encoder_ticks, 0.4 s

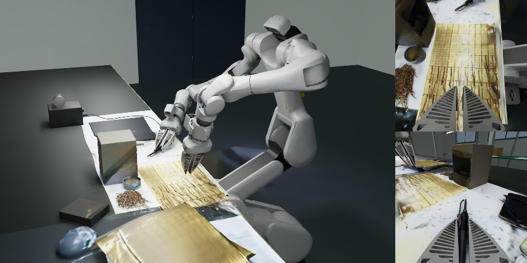R joints -102 -54 10 -107 34 -6 40, 459 -223 20, 58 67 -46, 76 -65 1, 21. L joints -35 77 119 -119 -37 34 -49, 468 201 92, 11 -39 -92, -99 -11 -7, 12. Camera 975 1683 816, -32 -88 -34, -94 35 0
883,1438,2159,830,2431,1975,2502,21,1646,2924,3399,693,1630,2431,1490,12

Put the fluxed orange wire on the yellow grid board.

886,1439,2156,833,2429,1977,2502,0,1647,2937,3403,699,1631,2413,1488,14
